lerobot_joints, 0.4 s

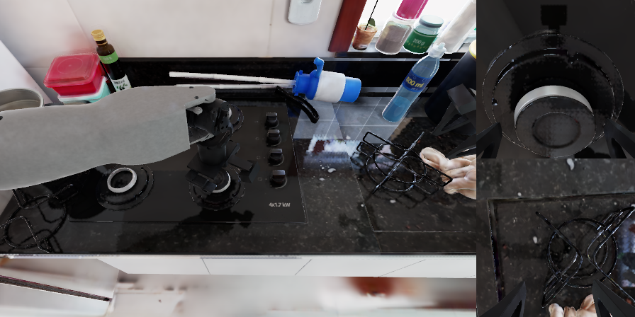R joints 19 -142 10 112 -68 6 47, 474 -373 165, 3 35 -94, 100 -6 1, 59. L joints 81 50 -93 -117 -6 40 82, 464 115 47, 0 0 -100, -89 46 0, 89. Torso joints -334. Base. Head 0 54. Camera 160 59 542, 59 0 -81, 0 -100 0
{"right_j1.pos": 18.9, "right_j2.pos": -141.7, "right_j3.pos": 10.4, "right_j4.pos": 111.6, "right_j5.pos": -67.9, "right_j6.pos": 5.8, "right_j7.pos": 46.6, "right_grip.pos": 65, "left_j1.pos": 80.8, "left_j2.pos": 50.1, "left_j3.pos": -93.1, "left_j4.pos": -117.2, "left_j5.pos": -5.8, "left_j6.pos": 40.1, "left_j7.pos": 82.3, "left_grip.pos": 99, "t1.pos": -333.7, "forward.pos": 0.0, "left.pos": 0.0, "turn_left.pos": 0.0, "pan.pos": 0.0, "tilt.pos": 54.3}

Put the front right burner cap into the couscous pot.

{"right_j1.pos": 17.4, "right_j2.pos": -141.5, "right_j3.pos": 11.1, "right_j4.pos": 112.4, "right_j5.pos": -67.3, "right_j6.pos": 5.2, "right_j7.pos": 47.2, "right_grip.pos": 66, "left_j1.pos": 80.7, "left_j2.pos": 50.1, "left_j3.pos": -93.1, "left_j4.pos": -117.1, "left_j5.pos": -5.8, "left_j6.pos": 40.0, "left_j7.pos": 82.3, "left_grip.pos": 100, "t1.pos": -333.7, "forward.pos": 0.0, "left.pos": 0.0, "turn_left.pos": 0.0, "pan.pos": 0.0, "tilt.pos": 54.3}
